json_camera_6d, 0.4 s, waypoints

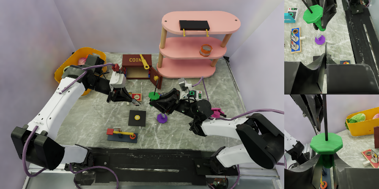R 47 27 701, -91 -40 -8, 19 -60 78, 18. L -52 18 673, 92 30 24, -15 85 -51, 2. Camera 846, 1 -55 -83
{"right": {"position": [0.047, 0.027, 0.701], "rotation": [0.361, -0.692, -0.626, 0.191, -0.602, 0.776], "gripper": 0.018}, "left": {"position": [-0.052, 0.018, 0.673], "rotation": [0.357, -0.432, -0.828, -0.146, 0.850, -0.507], "gripper": 0.002}}

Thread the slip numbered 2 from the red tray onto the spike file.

{"right": {"position": [0.048, 0.026, 0.701], "rotation": [0.361, -0.688, -0.630, 0.194, -0.605, 0.772], "gripper": 0.000}, "left": {"position": [0.015, -0.015, 0.589], "rotation": [-0.015, -0.503, -0.864, -0.236, 0.841, -0.486], "gripper": 0.000}}
